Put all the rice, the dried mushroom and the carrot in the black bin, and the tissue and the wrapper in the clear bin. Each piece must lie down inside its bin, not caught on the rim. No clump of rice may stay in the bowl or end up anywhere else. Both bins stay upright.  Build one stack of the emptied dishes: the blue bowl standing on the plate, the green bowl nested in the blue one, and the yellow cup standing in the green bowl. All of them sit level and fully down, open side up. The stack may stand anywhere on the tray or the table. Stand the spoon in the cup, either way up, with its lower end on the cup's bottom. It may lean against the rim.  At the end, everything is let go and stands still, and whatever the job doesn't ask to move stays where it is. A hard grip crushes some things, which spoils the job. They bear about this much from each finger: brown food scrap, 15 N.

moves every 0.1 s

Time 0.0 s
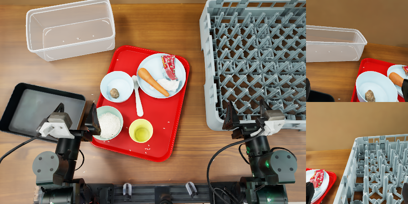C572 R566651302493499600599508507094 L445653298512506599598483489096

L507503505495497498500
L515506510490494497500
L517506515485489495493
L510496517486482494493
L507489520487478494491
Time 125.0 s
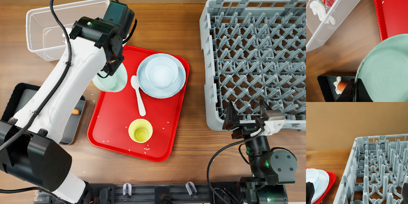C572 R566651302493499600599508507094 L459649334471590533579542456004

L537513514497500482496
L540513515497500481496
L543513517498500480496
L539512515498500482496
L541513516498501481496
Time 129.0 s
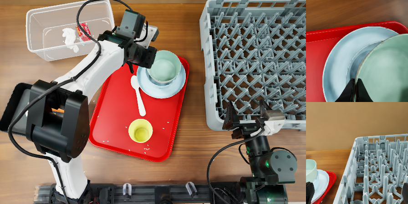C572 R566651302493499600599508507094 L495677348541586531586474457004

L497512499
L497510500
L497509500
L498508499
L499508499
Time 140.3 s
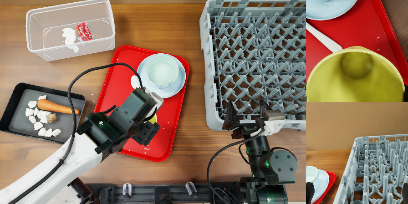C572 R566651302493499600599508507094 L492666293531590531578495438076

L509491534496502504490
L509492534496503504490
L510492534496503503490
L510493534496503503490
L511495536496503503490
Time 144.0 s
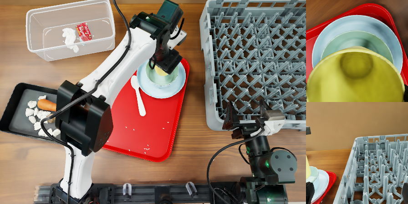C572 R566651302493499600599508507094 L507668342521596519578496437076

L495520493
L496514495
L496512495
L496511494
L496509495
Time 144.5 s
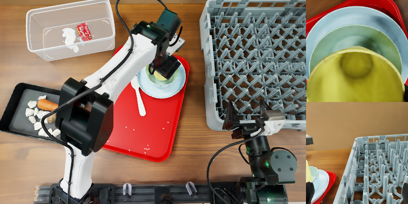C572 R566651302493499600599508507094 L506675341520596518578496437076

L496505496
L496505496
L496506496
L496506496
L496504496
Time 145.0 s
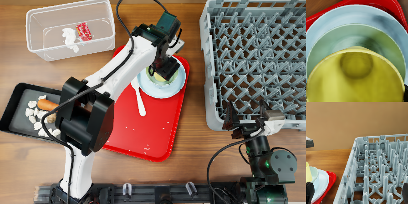C572 R566651302493499600599508507094 L506677341520596518577496437076

L496503495
L496503495500500502519
L496503494500500502519
L496503495500500502513
L497499497
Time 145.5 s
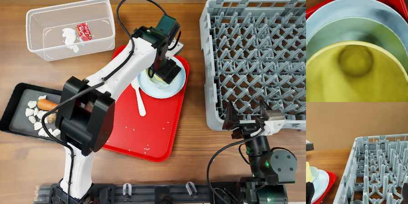C572 R566651302493499600599508507094 L506679340519597517577495437092

L499495499
L500494500
L500494500
L500495501
L500497501
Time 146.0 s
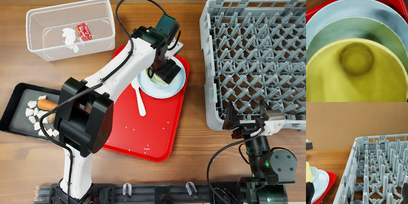C572 R566651302493499600599508507094 L505678340519596518578496437092

hold
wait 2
L501486501503500498500
L501471502506500496500
L500463498508497495500
L499462494508494495500
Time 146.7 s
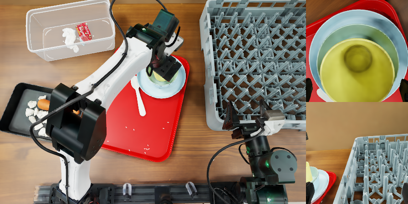C572 R566651302493499600599508507094 L505669340523594525578498437092

L493478482504487497490
L491493473501480498490
L490503467498475499484
L489504467497472499488
L487503469498470499484
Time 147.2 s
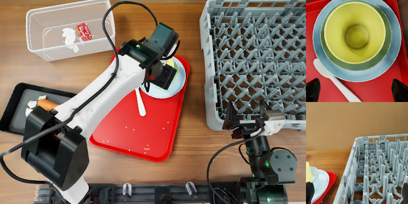C572 R566651302493499600599508507094 L501665327517593531590498456073

L486502470499469499489
L485504470499469499485
L484506470499469499488
L482510470499469499484
L480512470499469499489
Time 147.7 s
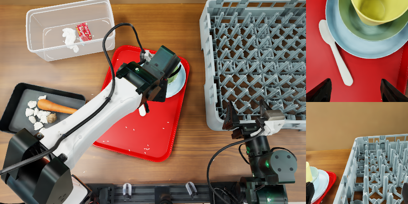C572 R566651302493499600599508507094 L495666313507593535599497489050

L479514472498469500485
L480515475498470500488
L486512483499477500493
L489515492500484500495
L492516498500489501495
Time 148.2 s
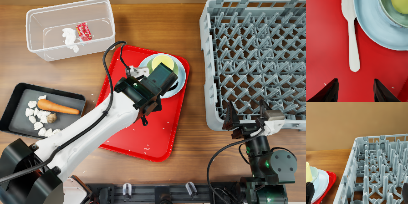C572 R566651302493499600599508507094 L490670305498594535599496516037

L494518500500493501500
L494517501499494502500
L494517500498495502500
L495517500498496502500
L494519500498496503500
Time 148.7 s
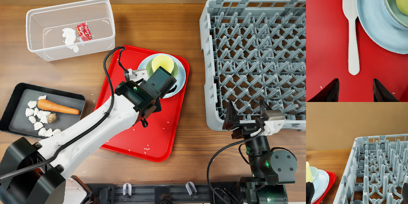C572 R566651302493499600599508507094 L490673305499593536598494519036

L493520500498496503500
L493520501497496503500
L493518500497496504500
L494515500497496503500
L495513500497497503500
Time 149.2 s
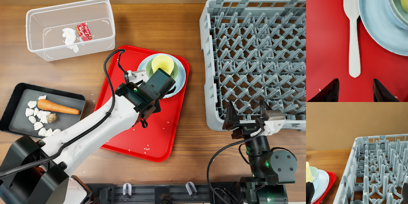C572 R566651302493499600599508507094 L489675305498593536598494520036

L495512500497497503500
L495512500497497503500
L495512500497497503500
L496509500498498503500
L497505500
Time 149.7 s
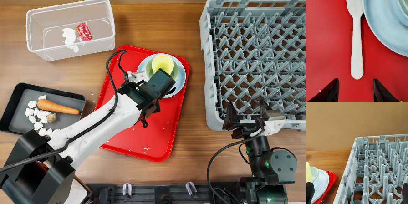C572 R566651302493499600599508507094 L488678305496594534598497522036

L498502500
hold
hold
hold
L498512505500499500500
L496523511
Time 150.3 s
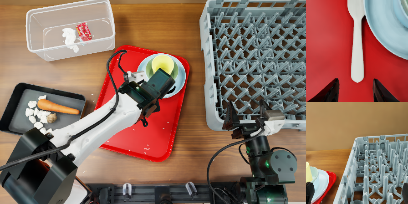C572 R566651302493499600599508507094 L488680307495593535597496523036

L494531513
L494532511
L497530509
L498529507498503500500
L499523505498503500500
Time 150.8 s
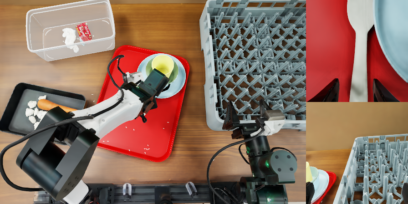C572 R566651302493499600599508507094 L486693312493593535596497526036

L500518503498503500500
L504510500499503499500
L507505497499503499500
L506503496498503499494
L505503496498503499494
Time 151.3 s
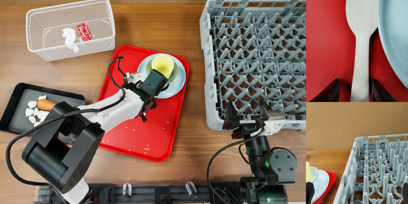C572 R566651302493499600599508507094 L485696313493593535596497526033

L505503496498503499489
L505503496498503500489
L505503496498503500489
L504503496498502499489
L505503497498502499489
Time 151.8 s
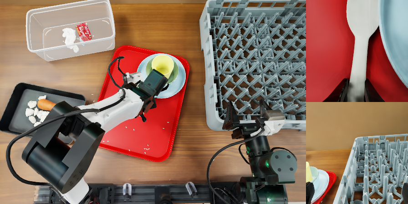C572 R566651302493499600599508507094 L485696313492593536596498526017

L505503497498502499490
L505503497499502499491
L505503497499502499494
L505503497498502499495
L504503497499502499504
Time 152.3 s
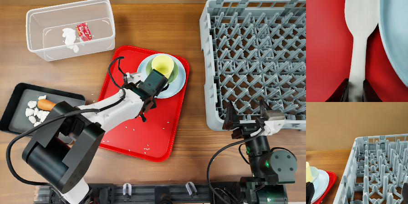C572 R566651302493499600599508507094 L485696313492593536597498525015

L504503497
L504503497
L503503497
L499499499500500498500
L495495501501500497500
L493488503502500496500
L492481505504500495500
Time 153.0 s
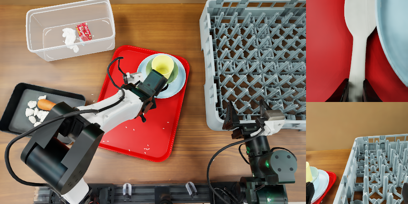C572 R566651302493499600599508507094 L485696313494593536597497524015

L496467508508500493500
L499454513512499492500
L499457515512499493500
L498466514511499496500
L496476511508498498500
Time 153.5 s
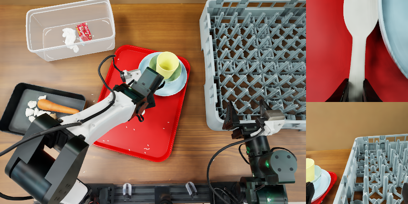C572 R566651302493499600599508507094 L486689314502592539597489522015

L495480510507498499500
L495480511507498499500
L495480511507498499500
L495482510506498499500
L496487507505499500500
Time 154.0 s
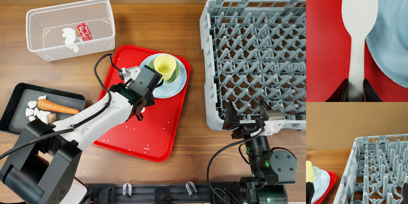C572 R566651302493499600599508507094 L486685315504590543596485522015

L496494505503499501500
L496499503
L497500502
L498500501
hold
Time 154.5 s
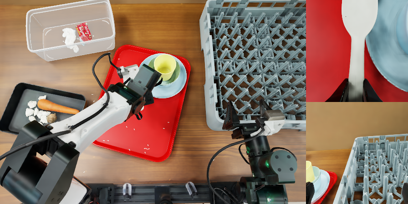C572 R566651302493499600599508507094 L485684316503589545596486522015

hold
hold
L505491503495496495500
L510481505489492490500
L518471511487489484500
L525471513486488480500
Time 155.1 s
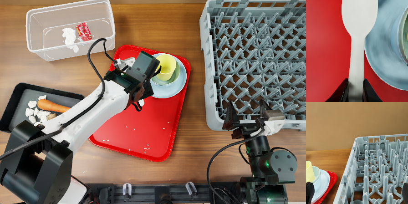C572 R566651302493499600599508507094 L486676318505593537594483531015

L526476508483487479500
L526478506482487479500
L527477507482487478500
L528476507481487478500
L528475506481487478500
